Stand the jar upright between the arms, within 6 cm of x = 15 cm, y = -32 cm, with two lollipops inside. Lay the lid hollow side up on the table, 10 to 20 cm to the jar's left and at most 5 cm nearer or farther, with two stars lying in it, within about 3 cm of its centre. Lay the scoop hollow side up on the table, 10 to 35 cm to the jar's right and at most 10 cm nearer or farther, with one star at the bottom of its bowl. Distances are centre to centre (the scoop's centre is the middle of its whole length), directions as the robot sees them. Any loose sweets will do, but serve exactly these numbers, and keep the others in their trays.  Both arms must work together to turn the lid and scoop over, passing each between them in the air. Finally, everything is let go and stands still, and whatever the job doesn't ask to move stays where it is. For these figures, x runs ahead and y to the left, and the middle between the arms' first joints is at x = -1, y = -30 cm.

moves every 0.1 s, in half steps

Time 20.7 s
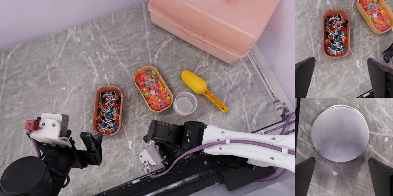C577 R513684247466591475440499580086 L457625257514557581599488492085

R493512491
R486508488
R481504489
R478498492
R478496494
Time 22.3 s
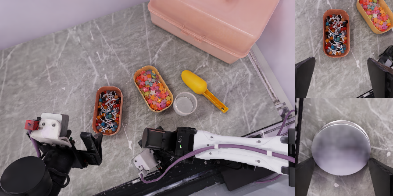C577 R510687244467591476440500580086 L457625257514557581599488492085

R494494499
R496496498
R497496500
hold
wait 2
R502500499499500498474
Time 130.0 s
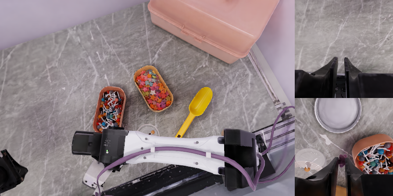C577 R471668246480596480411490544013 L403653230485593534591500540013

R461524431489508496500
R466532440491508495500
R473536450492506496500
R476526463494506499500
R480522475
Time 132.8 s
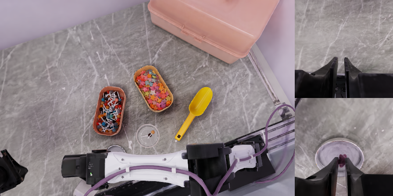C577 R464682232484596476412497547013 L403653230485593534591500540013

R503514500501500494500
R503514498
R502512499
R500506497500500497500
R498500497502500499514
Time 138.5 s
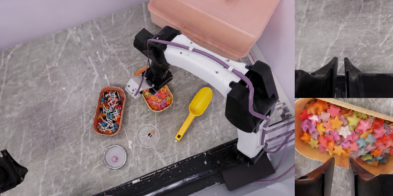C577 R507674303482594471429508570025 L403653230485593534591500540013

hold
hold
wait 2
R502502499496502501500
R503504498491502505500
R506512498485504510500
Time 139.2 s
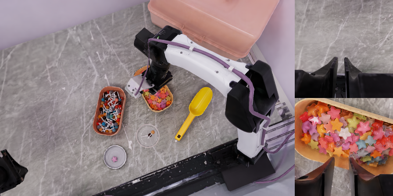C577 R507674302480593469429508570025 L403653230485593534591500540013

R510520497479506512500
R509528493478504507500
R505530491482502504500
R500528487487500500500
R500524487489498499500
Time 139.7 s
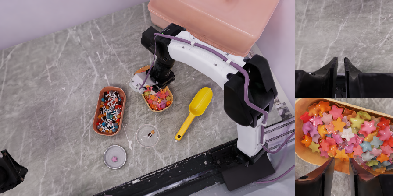C577 R509678302476589461431513571025 L403653230485593534591500540013

R499516493494500499500
R501518494493500498500
R501518494495500497500
R501520494495500497500
R502516496
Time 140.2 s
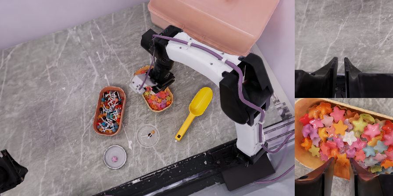C577 R509680301477588458431516571025 L403653230485593534591500540013

R500510497
R499506498
R499506498
R499506498
R499504498
hold
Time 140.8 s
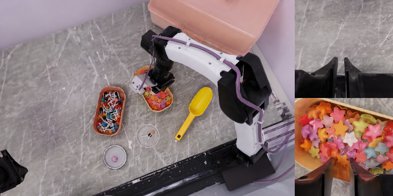C577 R509681301478588457431517571025 L403653230485593534591500540013

hold
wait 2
R500500500500500500494
R499500498500500500494
R499500498500500500488
R502500499499500498489
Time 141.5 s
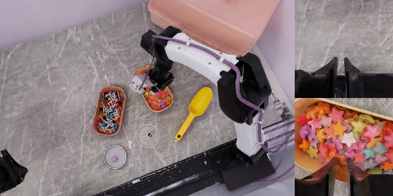C577 R509681301477588458431516571014 L403653230485593534591500540013

R502500499499500498490
R502500499499500498493
R503500498499500498494
R505500496499500498495
R508502497
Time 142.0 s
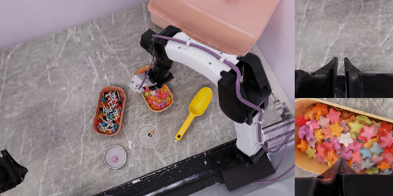C577 R508681302476587458431515571000 L403653230485593534591500540013

R508502494
R509504495
R509502495
R508494497500500497500
R506486498503500500500
R504478499
R503470500505500503500
R503470500505500503500
R503470500505500503500
R501470502505500503500
R501470502505500503500
R500472503505500503500
R495476509509500505500
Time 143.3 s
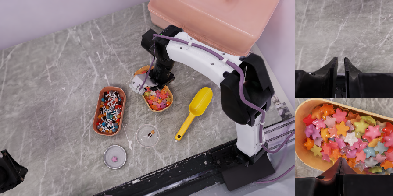C577 R509679300476587457431516571000 L403653230485593534591500540013

R491484512509500505500
R493494511505500503500
R495504509
R493508508
R493508508
R493506508
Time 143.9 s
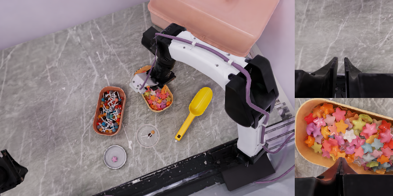C577 R509676301475588459431513571000 L403653230485593534591500540013

R495506507
R495506507
R497506505
R498506504
R498506501
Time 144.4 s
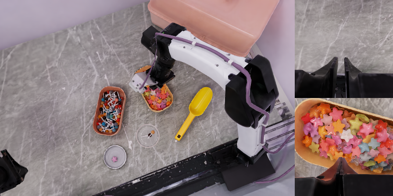C577 R508676302474588460430512571000 L403653230485593534591500540013

R500508500
R500506500
hold
hold
hold
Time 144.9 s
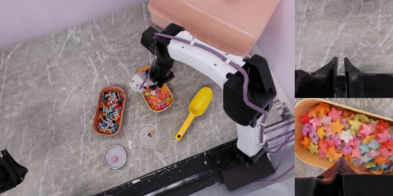C577 R508677302475588460431512571000 L403653230485593534591500540013

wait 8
R502498499500500500525
R502498499500500500525
R502498499500500500520
hold
hold
hold
hold
R500494500501500502500
R500488500502500503500
R498480501505500503500
R497472502507500505500
R497466502508500507500
R497462505509500508500
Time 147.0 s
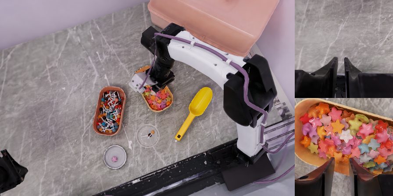C577 R508677302474588460431512571024 L403653230485593534591500540013

R497464505509500508500
R497470502508500507500
R498476501507500505500
R498482501505500503500
R498482501
R498482501
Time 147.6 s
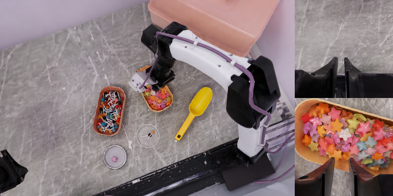C577 R507674302473588462430509571024 L403653230485593534591500540013

R498482501
R500488500
hold
R502506499
R502508499
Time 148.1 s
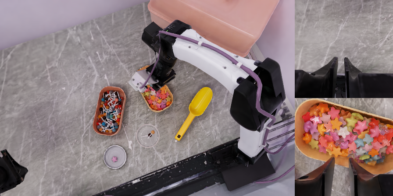C577 R507671303471589464430506571024 L403653230485593534591500540013

R500508497
R500508497
R500506497
R500504500
hold
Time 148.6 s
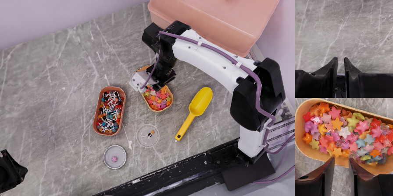C577 R508672302471589464430506571024 L403653230485593534591500540013

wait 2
R499506498502500496500
R499512496505500491500
R501522494509500483500
R499530488512500476500
R503536488507500477500
R508540491501502482500
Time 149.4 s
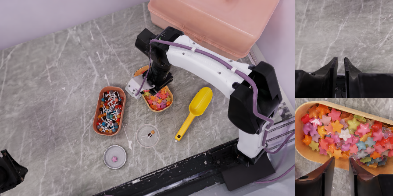C577 R506673301479593469430507571024 L403653230485593534591500540013

R513544497496504485500
R513544497495504487500
R512538499494502489500
R510536497494502489500
R509534495493500491500
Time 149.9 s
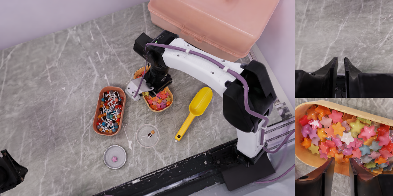C577 R507678301483593468431512571024 L403653230485593534591500540013

R509536495493500491500
R506530495494500492500
R506522495495500494500
R506518498496500495500
R506516498496500495500
R505516496496500495500
R506516498496500495500
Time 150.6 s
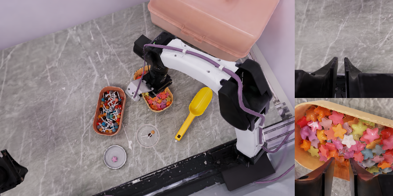C577 R508680300485593467431514571024 L403653230485593534591500540013

R506514498
R504510499
R502504499
R503504498
R502504499
R502504499
R502504499
R503504498
R503504498
R503502498
R503502498
R503502498
R503502498499502498494
R503502498499502498494
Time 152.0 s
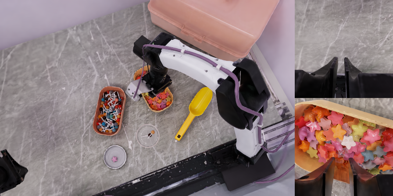C577 R508681300486593467431515571021 L403653230485593534591500540013

R503502498499500498488
R505502493498500497489
R505502493498500497490
R508502491496500495493
R508500491496500495495
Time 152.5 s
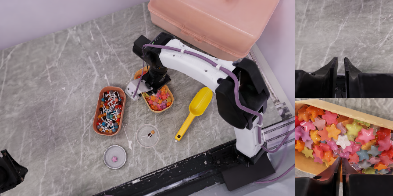C577 R507682301485593467431514571002 L403653230485593534591500540013

R510500490
R505500491
R496492501
R494492502
R492484503505500506500
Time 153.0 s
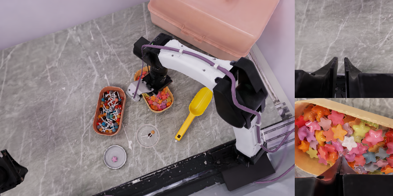C577 R509683300488593465432518571000 L403653230485593534591500540013

R492476506506500508500
R492468506507500509500
R491460507509500511500
R489460509509500511500
R489460509509500511500
R487460510510500513500
R486460511510500513500
R486462511510500513500
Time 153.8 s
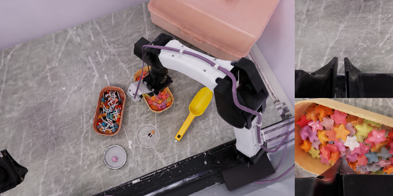C577 R510682299489593465432519571000 L403653230485593534591500540013

R484462512510500513500
R486464511510500513500
R487476510507500509500
R489490506504500505500
R492504503
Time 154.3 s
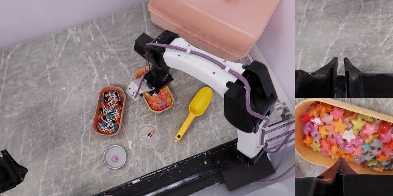C577 R509677300484594469431512572000 L403653230485593534591500540013

R494508502
R495508504
R494508502
R496508501
R496508501
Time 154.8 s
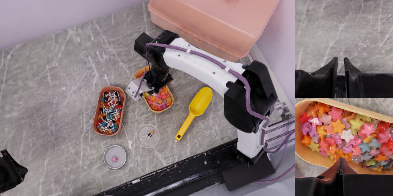C577 R508677301484594469431511572000 L403653230485593534591500540013

R498508501
R498508501
R500506500
R500504500
hold
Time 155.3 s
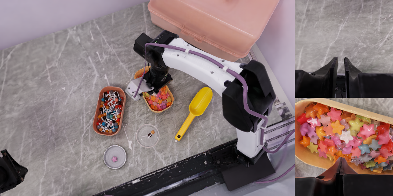C577 R508678301484594469431512572000 L403653230485593534591500540013

hold
hold
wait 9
R502500499500500500525
R500500497500500500525
R500500497500500500520
